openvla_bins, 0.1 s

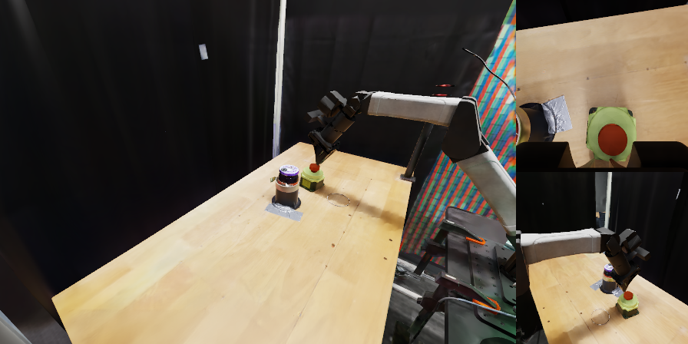R 232 -38 781, -39 55 73, 71 -33 62, 16. Camera 467, 1 -87 -49

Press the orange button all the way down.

128 128 128 128 128 128 59
